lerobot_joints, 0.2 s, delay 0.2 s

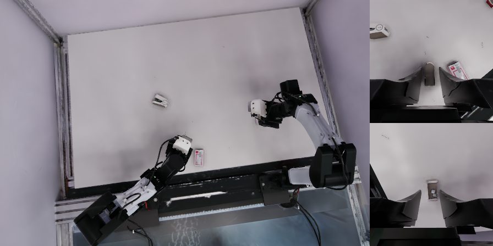R joints -2 89 54 -52 -30 -83, 263 -264 61, 7 49 -87, 99 -14 -1, 50. L joints -58 73 12 27 -19 -11, 198 83 38, 70 -50 -52, -58 -81 0, 42. Camera 61 96 1163, 20 -3 -98, -14 -99 0
{"right_j1.pos": -1.8, "right_j2.pos": 89.2, "right_j3.pos": 54.0, "right_j4.pos": -51.7, "right_j5.pos": -29.8, "right_j6.pos": -82.9, "right_grip.pos": 53, "left_j1.pos": -57.7, "left_j2.pos": 73.3, "left_j3.pos": 12.5, "left_j4.pos": 27.1, "left_j5.pos": -18.7, "left_j6.pos": -11.2, "left_grip.pos": 44}

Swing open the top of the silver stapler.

{"right_j1.pos": -2.6, "right_j2.pos": 89.2, "right_j3.pos": 55.2, "right_j4.pos": -53.5, "right_j5.pos": -30.9, "right_j6.pos": -83.9, "right_grip.pos": 53, "left_j1.pos": -57.6, "left_j2.pos": 73.3, "left_j3.pos": 12.5, "left_j4.pos": 27.3, "left_j5.pos": -18.6, "left_j6.pos": -11.0, "left_grip.pos": 0}
